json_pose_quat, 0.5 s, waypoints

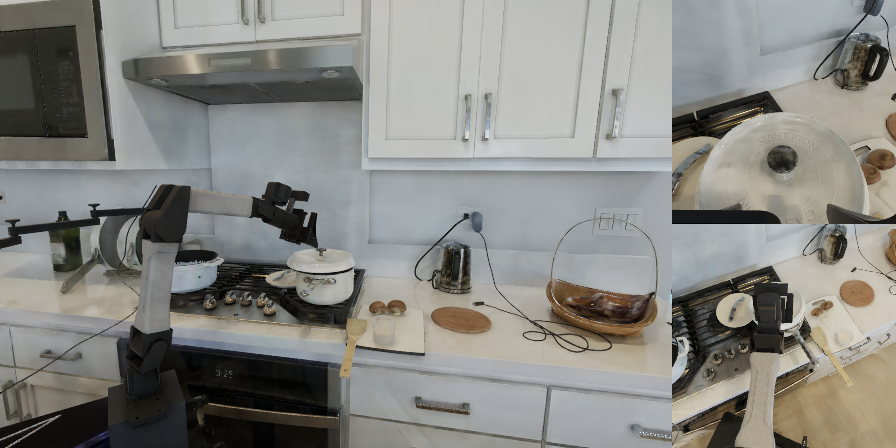R 497 165 242, 87 29 -41, 32 -95 0, 74. Camera -25 -814 497, 54 83 -17, 84 -54 1
{"arm": {"position": [0.497, 0.165, 0.242], "rotation": [0.088, -0.827, -0.136, -0.538], "gripper": 0.074}}

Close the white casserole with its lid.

{"arm": {"position": [0.552, 0.186, 0.202], "rotation": [0.088, -0.829, -0.136, -0.535]}}
